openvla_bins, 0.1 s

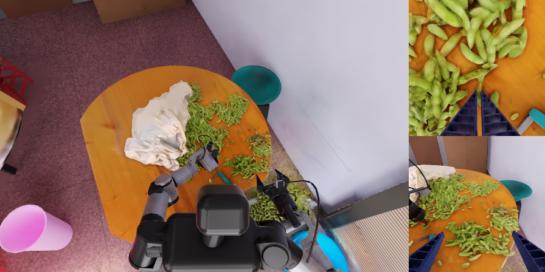R 324 194 1252, -29 -70 66, 96 -25 15, 103. L 19 176 1496, 5 16 99, 98 20 -8, 7. Camera 1408, 2 -48 -88

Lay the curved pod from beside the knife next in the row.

128 128 128 128 128 128 255 128 128 128 128 128 128 12
